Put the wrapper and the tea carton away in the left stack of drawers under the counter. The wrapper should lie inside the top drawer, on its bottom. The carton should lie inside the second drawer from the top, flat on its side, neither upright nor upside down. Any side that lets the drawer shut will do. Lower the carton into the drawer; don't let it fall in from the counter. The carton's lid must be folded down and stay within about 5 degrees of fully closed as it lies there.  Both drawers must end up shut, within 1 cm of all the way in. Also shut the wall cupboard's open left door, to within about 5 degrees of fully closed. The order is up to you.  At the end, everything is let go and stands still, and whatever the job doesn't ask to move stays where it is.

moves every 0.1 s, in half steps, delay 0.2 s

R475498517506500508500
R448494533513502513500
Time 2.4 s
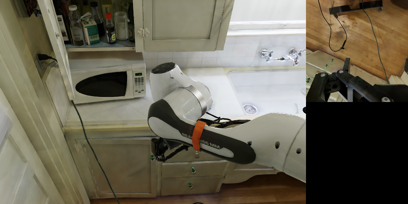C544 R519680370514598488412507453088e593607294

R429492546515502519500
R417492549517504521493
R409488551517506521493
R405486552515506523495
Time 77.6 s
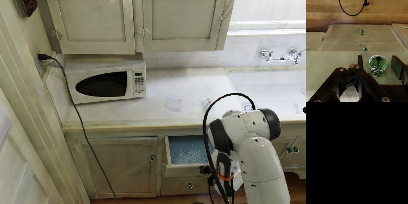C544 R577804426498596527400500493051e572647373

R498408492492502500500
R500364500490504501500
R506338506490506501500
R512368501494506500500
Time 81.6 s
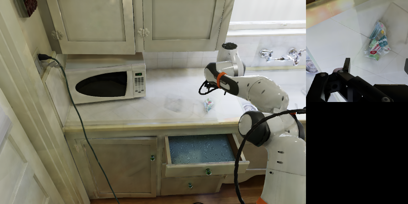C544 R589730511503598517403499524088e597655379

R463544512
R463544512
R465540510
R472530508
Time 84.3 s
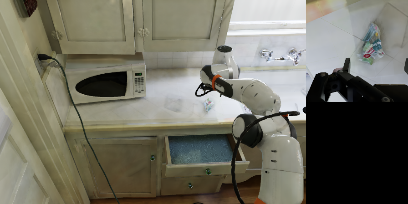C544 R584736512503599516402499521088e594660382

R490528501502502504500
R482558497502502506500
R484556495502502506500
R488566499
R492568506
R495572514
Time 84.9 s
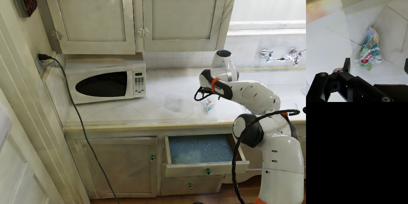C544 R582743511501599517402497520088e595660382

R497572520
R499568522
R501548524
R504538528504504500500
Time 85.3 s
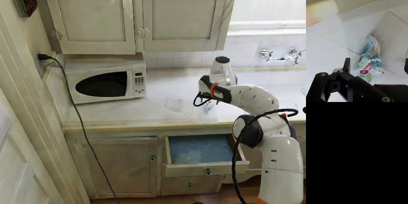C544 R581752510499599516402496520088e595663383

R504532528504504498500
R502530528504504498500
R502532528504504498500
R500532528504504498500
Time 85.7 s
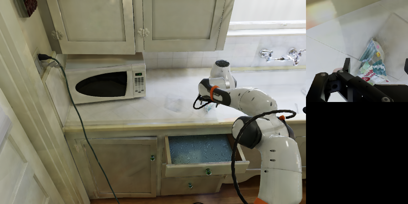C544 R582756511498599515402495520088e595666384

R500528528506502496500
R498526526506502496500
R500526526504502496500
R499520524504502496500
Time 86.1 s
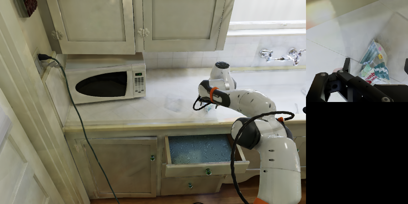C544 R582759511498599516402495521088e595669384

R501518524504502496500
R501516522504502496460
R501512522504502496460
R501512520504502496460
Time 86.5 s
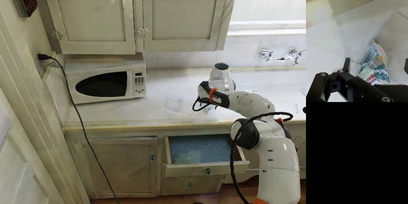C544 R582760512498599516402494521084e595670385

R501512520504502496460
R501508520504502496460
R503498520504502498460
R507486520504502498460
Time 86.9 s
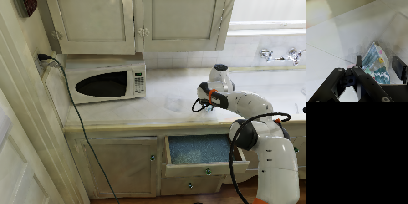C544 R581764512499599515402496520045e594672385

R509486514504502500465
R508488506502502500468
R506492500500502500468
R504494496498502500468
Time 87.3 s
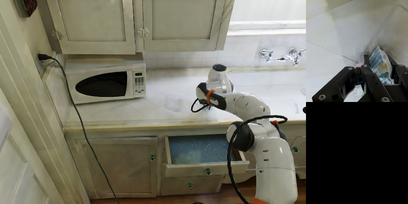C544 R581763515500598518402496521032e593675386

R502498494
R502498494
R502500494
R500500496
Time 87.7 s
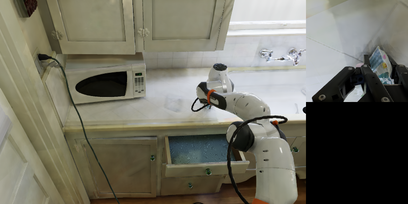C544 R582762515500598518402496522032e593675386

hold
hold
hold
hold
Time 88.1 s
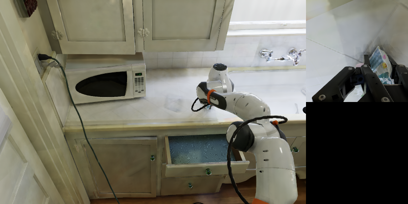C544 R582762515500599517403496522032e593674386

R499462486
R500426472
R493402442
R485392413
R474418389
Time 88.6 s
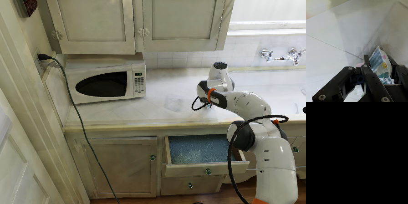C544 R582756515500598518403496522032e594669384

R467452374
R464482366
R473498387
R474502389
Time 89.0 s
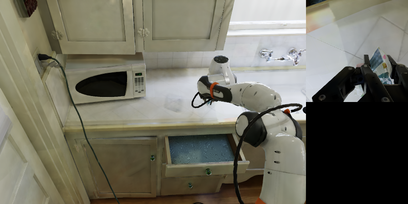C544 R577745504500598517403497522032e595652378

R472498389
R465496384
R472492401
R472490397
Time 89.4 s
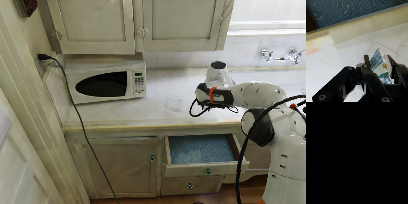C544 R573747492501599516402497522032e595641372

R470492396
R465494386
R474494403
R476508403
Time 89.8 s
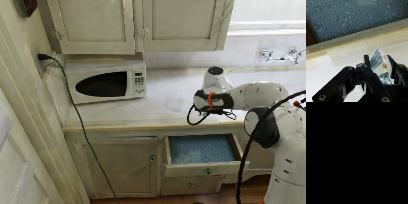C544 R568747481501599516402497522032e594633366

R476520405
R472534399
R477526419
R484542435
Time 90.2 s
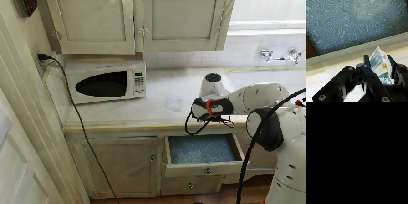C544 R563750470500599516403497522032e593628361

R489556451
R493574456506498498490
R496562468506498498490
R497572478506498500490
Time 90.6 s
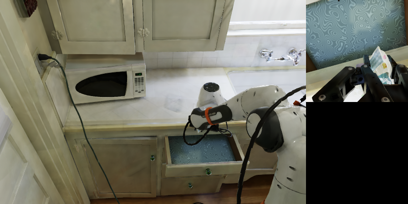C544 R561757463500599515403496523032e592628361

R497580488
R500592494
R498578494
R496588494
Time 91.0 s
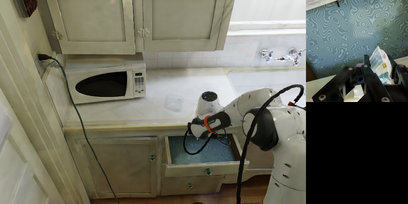C544 R561767461500599516403496523031e590631364

R496594496504498500470
R494604500504498500471
R492586504504496502476
R492584508504496502477
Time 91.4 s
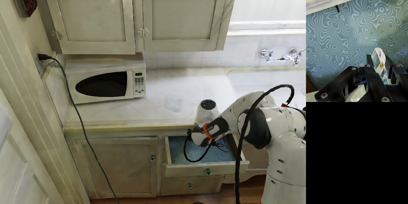C544 R562780459501599516403497523023e589637369

R493584510506496502477
R495590510506498500477
R492576506506498500490
R490572507506498502490
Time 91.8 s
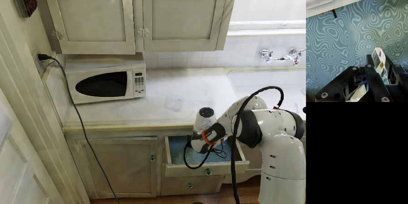C544 R562792459501599515403497523022e588645375

R490562507506498502490
R492554508506498502490
R494548506506496502490
R494540506506496502490
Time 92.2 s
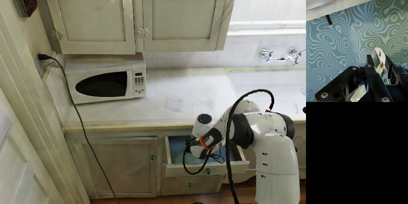C544 R561802459501599515403497523022e586652379

R494534504506496502490
R494528504506498502490
R492526504
R492524502
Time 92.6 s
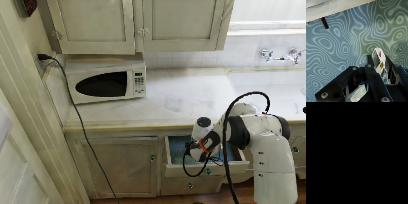C544 R561807459501599515403497523022e585657380

R492518502
R494516502
R494514502
R494512500
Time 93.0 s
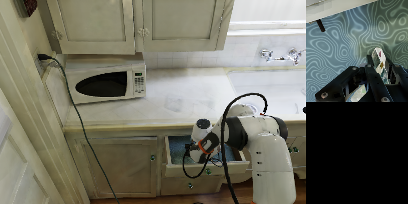C544 R561810460501599515403497523022e584659381

R494510500
R494506500504496502540
R494504500504496502540
R494504500504496502540
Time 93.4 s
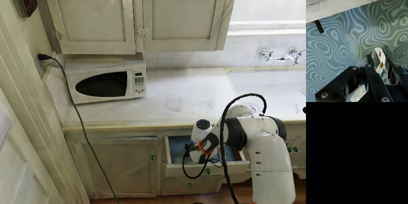C544 R561811460501599515403497523023e584660382

R494504498504496502540
R496504498504498502540
R498502496502500502538
R500500496502500500528
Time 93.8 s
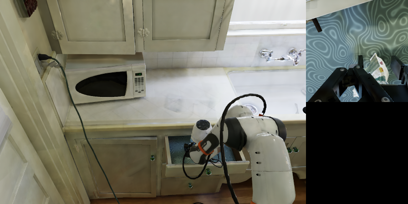C544 R561811460500599517402496521059e584660382

R500498496500500500519
R500498496500500500510
R500498496
R500498496
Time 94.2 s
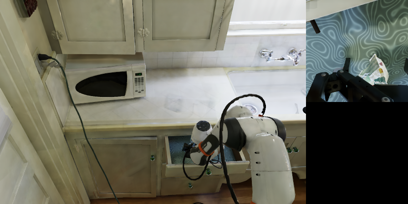C544 R560812460500598517402496521088e584661382

R502496496
R502496498
R502496498
R502496498
R502496498
R500496498
R500496500
R500496500
R500496500
R500496498
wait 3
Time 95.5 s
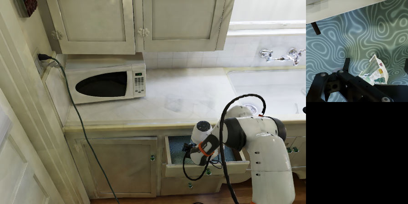C544 R560811460500598517402496521088e584661382

hold
hold
R500452498
R502404494
R501362482500494498486
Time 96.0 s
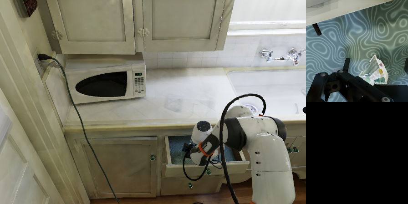C544 R560811460500598518402496521088e584658381

R504336464498488498486
R508352427498478496466
R514376397498472494476
R515426377496472494460
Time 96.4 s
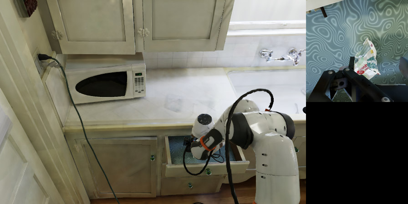C544 R559791460499598521402495518073e585645374

R513462373496474496464
R507484381498476498474
R507494415500480500484
R510498423502482498471
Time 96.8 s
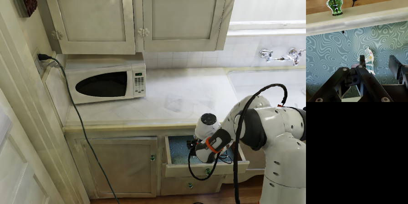C544 R560782442500598519400498508034e586632365

R506498426504482498477
R503498418504480498481
R498524430504484498485
R497548448502490498494
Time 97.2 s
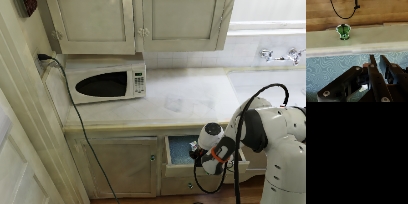C544 R562783429499598519400499499005e583629361

R496552472502492500495
R492566504
R494576528
R497564550506496500500
